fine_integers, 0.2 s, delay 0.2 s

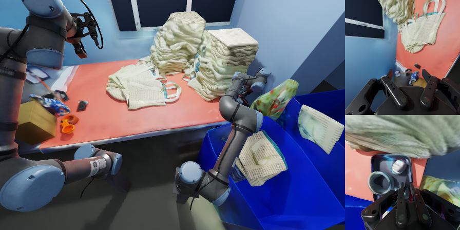R 781 -738 101, 16 12 -98, 59 -81 0, 21. L 336 274 694, 64 42 -64, -54 -35 -76, 87. Camera -233 -245 980, 62 10 -78, 16 -99 0
78109,-73823,10130,-29144,-9430,-2934,2052,33554,27350,69432,-20432,11118,-5167,8692

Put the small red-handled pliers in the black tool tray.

77699,-73250,7506,-29575,-9578,-1116,33,33572,27351,69413,-20428,11132,-5186,8760
